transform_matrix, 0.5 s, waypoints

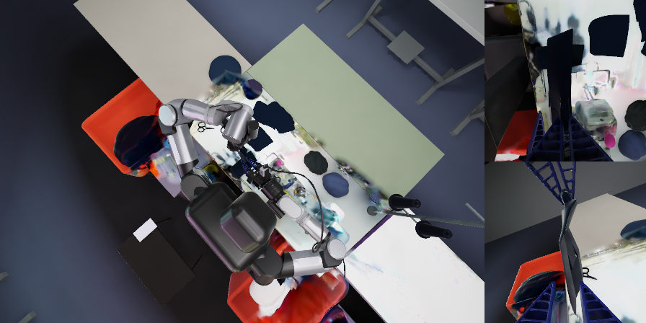R 234 166 325, 1 100 -9, 94 -4 -33, 26. L 261 217 401, 0 0 -100, 100 -1 0, 7. Camera 116 51 1334, 10 11 -99, 74 -67 0
right matrix: 0.335 0.942 0.009 0.234 0.077 -0.037 0.996 0.166 0.939 -0.333 -0.085 0.325; gripper: 0.026
left matrix: 0.010 1.000 0.004 0.261 1.000 -0.010 0.002 0.217 0.002 0.004 -1.000 0.401; gripper: 0.007

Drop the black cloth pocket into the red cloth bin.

right matrix: 0.335 0.942 0.009 0.235 0.077 -0.037 0.996 0.166 0.939 -0.334 -0.085 0.325; gripper: 0.000
left matrix: 0.012 1.000 0.004 0.261 1.000 -0.012 0.002 0.217 0.003 0.004 -1.000 0.401; gripper: 0.000
